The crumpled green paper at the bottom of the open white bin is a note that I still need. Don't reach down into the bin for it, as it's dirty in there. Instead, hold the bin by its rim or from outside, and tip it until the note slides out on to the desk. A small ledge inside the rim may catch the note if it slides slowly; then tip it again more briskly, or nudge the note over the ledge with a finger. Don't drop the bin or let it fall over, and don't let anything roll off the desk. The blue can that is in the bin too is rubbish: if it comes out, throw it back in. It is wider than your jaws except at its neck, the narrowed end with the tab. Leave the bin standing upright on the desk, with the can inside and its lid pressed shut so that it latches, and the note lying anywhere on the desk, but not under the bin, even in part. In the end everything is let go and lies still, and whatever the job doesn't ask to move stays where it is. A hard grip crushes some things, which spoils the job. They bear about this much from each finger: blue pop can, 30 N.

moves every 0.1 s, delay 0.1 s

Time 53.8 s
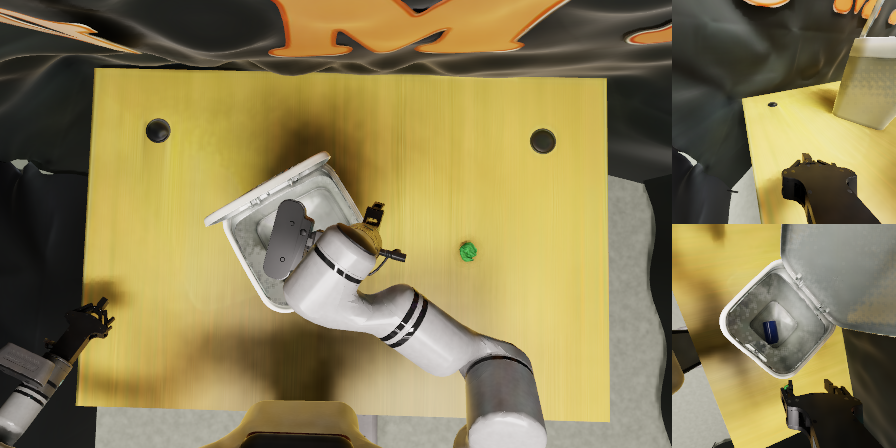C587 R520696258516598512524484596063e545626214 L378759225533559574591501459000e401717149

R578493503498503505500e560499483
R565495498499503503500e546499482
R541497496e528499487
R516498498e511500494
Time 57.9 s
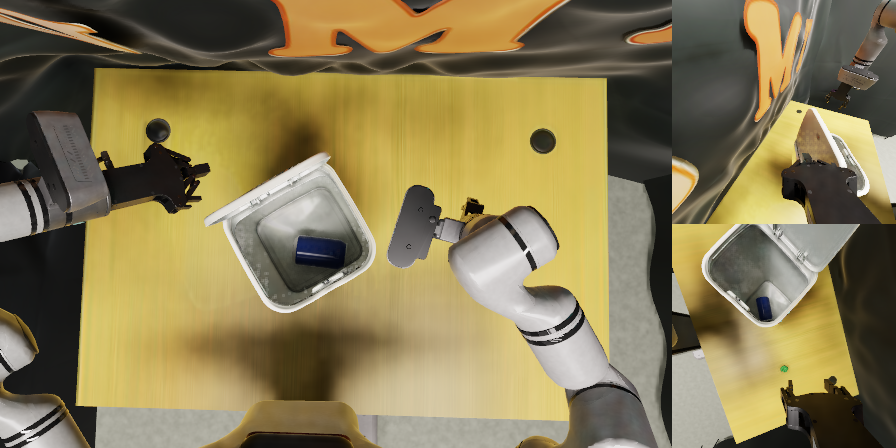C587 R547694258512599510527487595063e565626208 L456666276567568529540500408000e395650219

L512502490500501502500
L511502490
L509501492499502501500
L508503491
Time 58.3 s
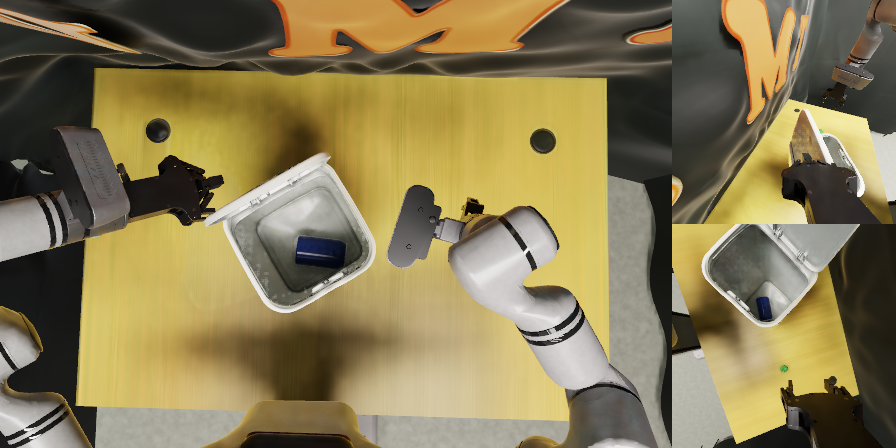C587 R547694258512599510527487595063e565626208 L460666273566570528539500408000e396651220

L509504489499502502500
L509504487499502502500
L509504488500502502500
L509504488500502502500
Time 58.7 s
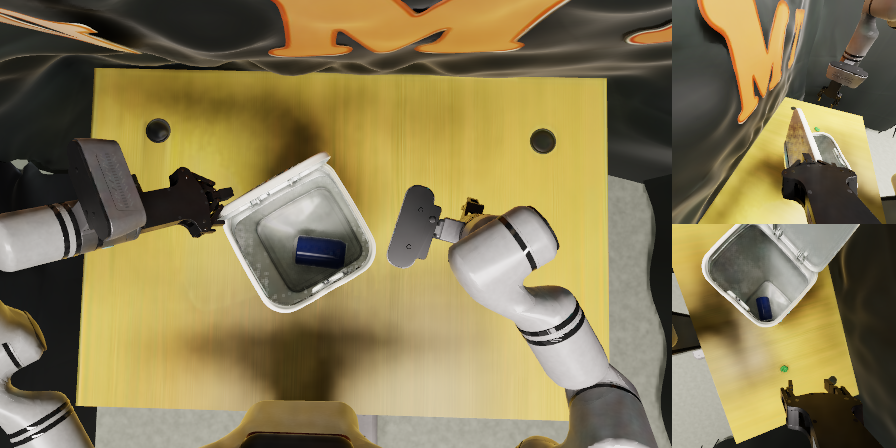C587 R547694258512599510527487595063e565626208 L463668268564572526537500407000e396651220

L508505488499502502500e498499499
L506504491e497497498
L505503492500501502500
L507505491499501503500
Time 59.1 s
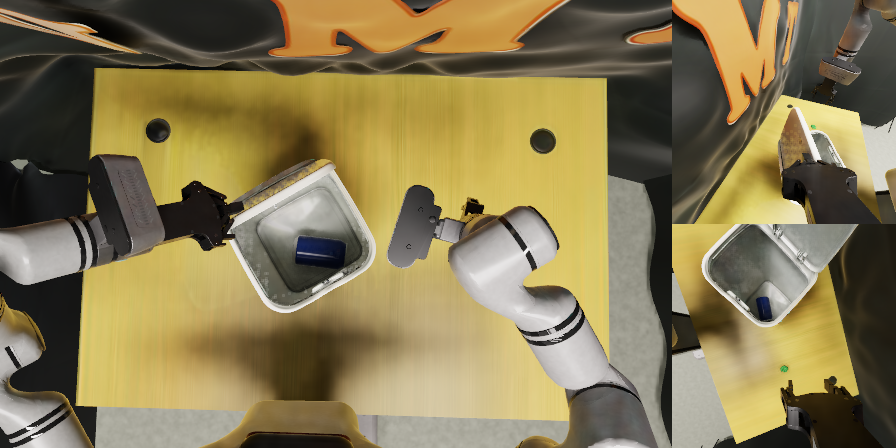C587 R547694258512599510527487595063e565626208 L466669264563574524536500407000e397651220

L509506489499503504500
L509507489499503503500
L508508489499503503500
L508509489499503504500
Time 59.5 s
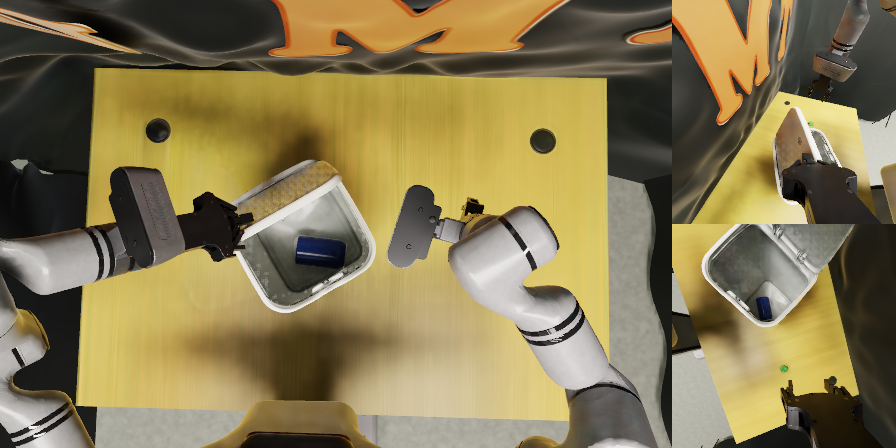C587 R547694258512599510527487595063e565626208 L469671260561576521533500406000e398651221

L508509488499502504500
L504507493499501503500e499496499
L504507494499502503500e500495499
L506506494499502503500
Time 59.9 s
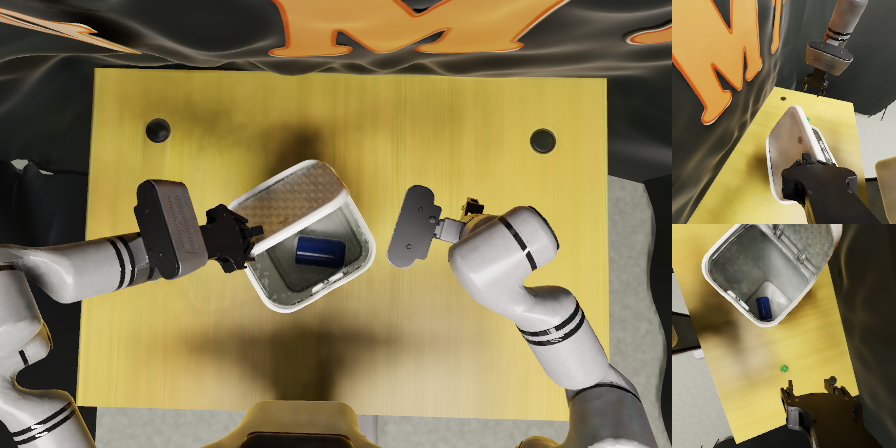C587 R547694258512599510527487595063e565626208 L471674257557580519531500405000e400650222

L509507491499503504500
L509509489499504504500
L509509490499504504500
L509510490499503504500
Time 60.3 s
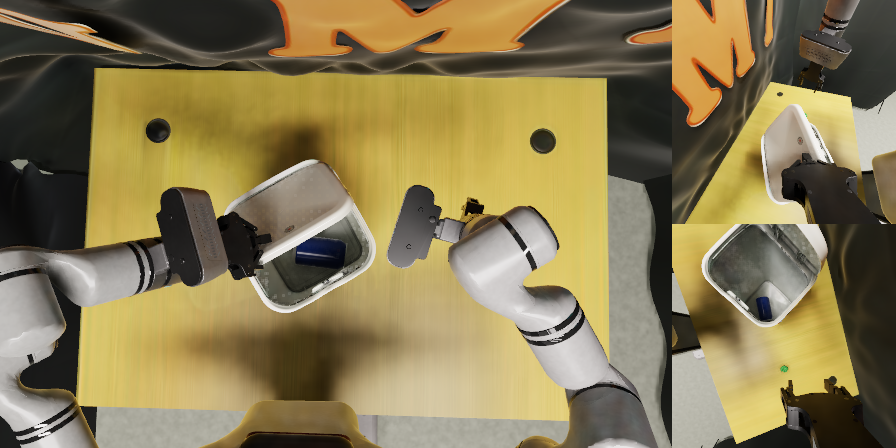C587 R547694258512599510527487595063e565626208 L474677253554583515527500404000e402649222

L509509490499503504500
L507507492499503503500
L507508494499502503500e503495500
L507510493499502504500e504495500
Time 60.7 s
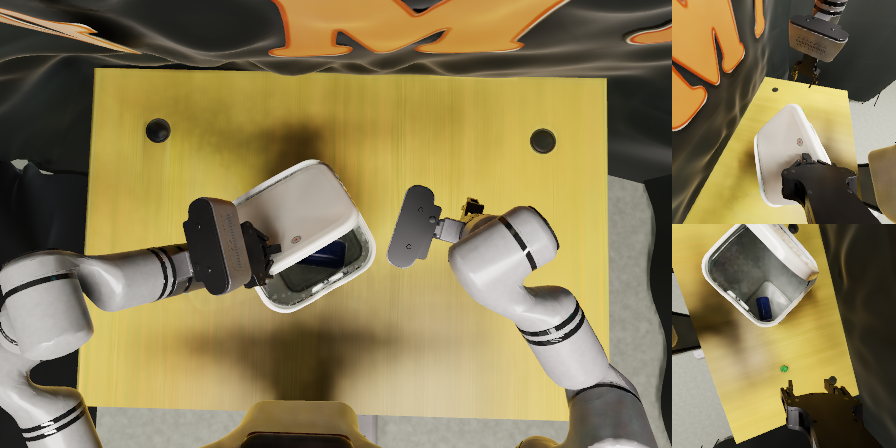C587 R547694258512599510527487595063e565626208 L477681250550586512524500403000e405648223

L508509493500503504500
L509510492500504504500
L509511492499503504500
L508511492499503504500
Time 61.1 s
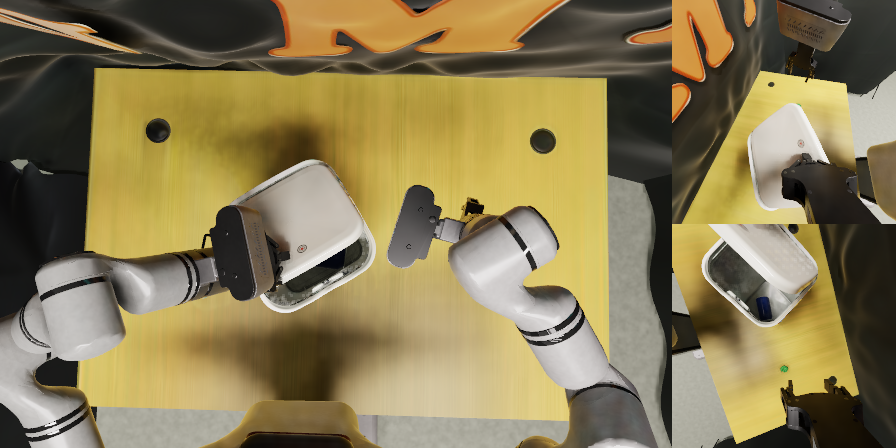C587 R547694258512599510527487595063e565626208 L480685247545589510520500402000e408647224

L508511493499503504500
L507509495499502503500
L507509495499502503500
L507511495500503503500
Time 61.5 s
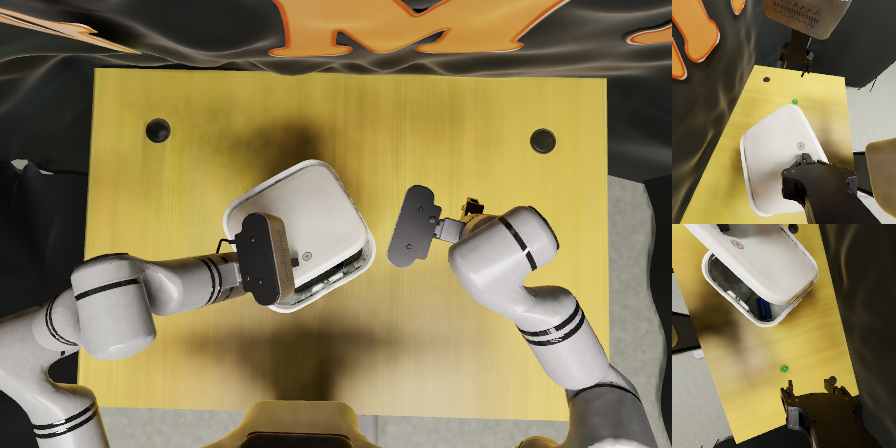C587 R547694258512599510527487595063e565626208 L483689245541591507517500401000e412648225

L507513495500503503500
L508513495499503504500
L509513495499503504500
L509512494500503504500e509498501
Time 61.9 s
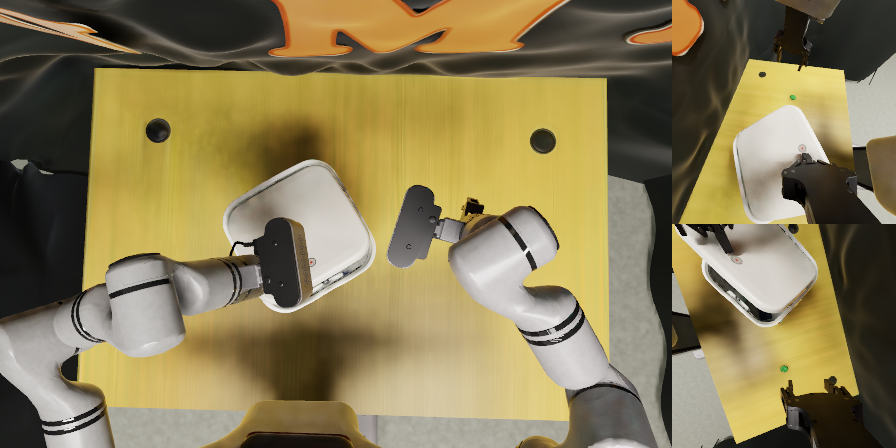C587 R547694258512599510527487595063e565626208 L485694243536593505514500401000e416648226

L507510495500502503500e506498500
L507510496500502502500
L507512496499503503500
L508513496499503503500
